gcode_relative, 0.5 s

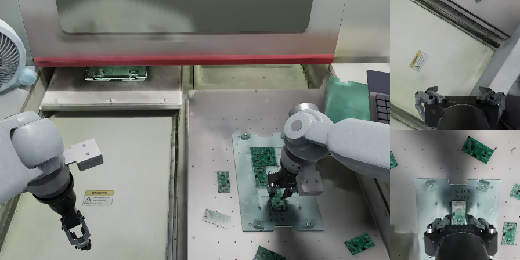R 542 -175 77, 10 2 -99, -1 100 2, 33. L 415 288 179, 0 0 -100, -87 -50 0, 100. Camera 115 50 857, 65 -1 -76, -2 -100 0

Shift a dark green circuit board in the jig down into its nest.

T1 G91 G1 X-8.9 Y0.3 Z12.7 A-0.2 B4.5 C-0.3 S0.0
T2 G91 G1 X0.0 Y0.0 Z0.0 A0.0 B0.0 C0.0 S100.7
